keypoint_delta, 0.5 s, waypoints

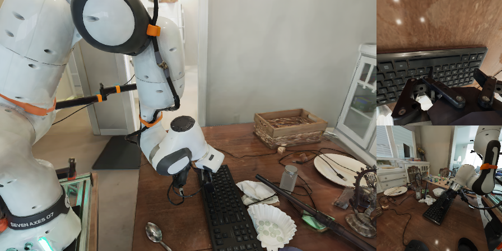R 72 576 638, 27 90 33, -18 -29 94, 85. Camera 617, -1 46 89, 100 2 0

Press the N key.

R505510500507496504505500495
